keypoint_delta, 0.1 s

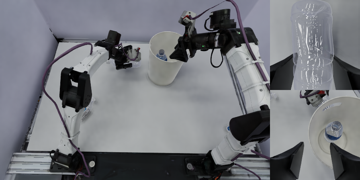R 168 498 446, -77 51 38, 46 4 89, 53. L -48 736 574, 56 77 29, 1 35 -94, 62. Camera 799, 1 88 47, 100 -1 0

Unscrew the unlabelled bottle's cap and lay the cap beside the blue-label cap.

R493496484505503512515520494 L488458472469503547482524467
